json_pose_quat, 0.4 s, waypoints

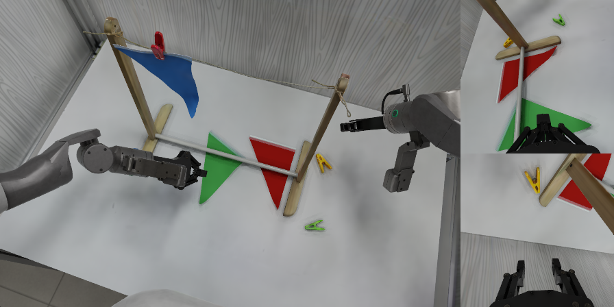R 579 -127 191, 30 36 -88, -53 83 16, 38. L 389 175 110, 32 -76 -57, -92 -10 -38, 0. Camera 134 23 897, 38 13 -92, 31 -95 0
{"right": {"position": [0.579, -0.127, 0.191], "rotation": [0.196, -0.253, 0.937, 0.138], "gripper": 0.038}, "left": {"position": [0.389, 0.175, 0.110], "rotation": [0.159, 0.599, -0.652, 0.438], "gripper": 0.000}}

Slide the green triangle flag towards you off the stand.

{"right": {"position": [0.547, -0.129, 0.070], "rotation": [0.201, -0.352, 0.911, 0.081]}, "left": {"position": [0.417, 0.169, 0.042], "rotation": [0.234, 0.692, -0.611, 0.306]}}
